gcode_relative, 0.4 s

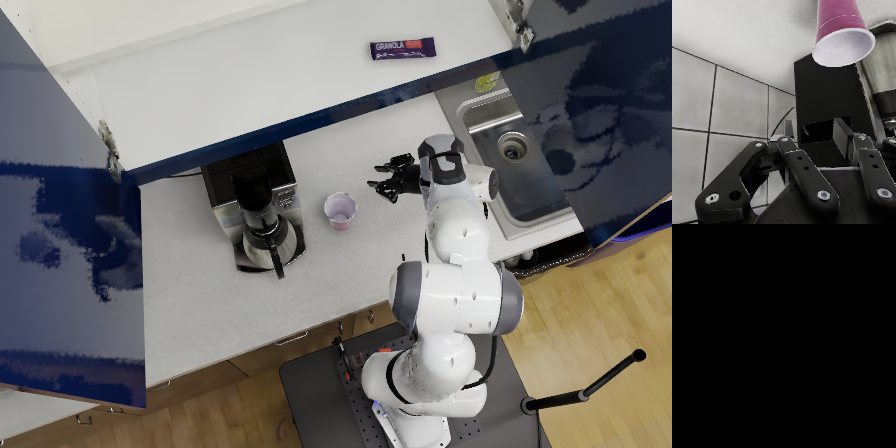R 537 -113 259, 56 57 -60, -72 70 -1, 44. Camera -46 209 1693, 32 -12 -94, -34 -94 0

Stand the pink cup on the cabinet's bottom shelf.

G91 G1 X-12.5 Y7.9 Z-52.0 A4.0 B2.7 C-5.1 S44.1
